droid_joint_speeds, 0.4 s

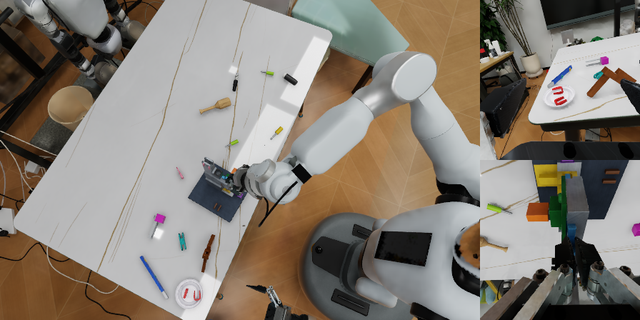R joints 62 75 -89 91 -2 7 -66, 588 0 161, 51 -5 -86, 10 100 0, 8. L joints 106 -81 -48 -142 -7 8 0, 399 313 139, 100 9 -3, 8 -97 -24, 102. Camera 450 205 1100, 13 -28 -95, -91 -41 0

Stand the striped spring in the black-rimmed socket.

[0.00, 0.00, 0.00, -0.01, 0.02, 0.03, 0.00, 0.77, 0.00, 0.00, 0.00, 0.00, 0.00, 0.00, 0.00, 0.00]
